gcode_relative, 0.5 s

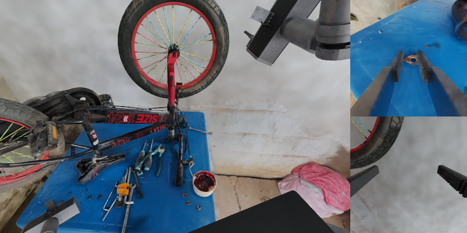R 583 -424 681, 94 -33 0, -12 -32 94, 92. L 601 342 15, 75 26 -61, 32 -95 0, 21. Base. Head -19 38. Camera 135 -19 748, 74 -26 -62, -32 -95 0

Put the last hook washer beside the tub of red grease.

T1 G91 G1 X0.0 Y0.0 Z0.0 A0.0 B0.0 C0.0 S91.7
T2 G91 G1 X-1.5 Y3.5 Z7.0 A0.3 B0.4 C0.1 S17.6
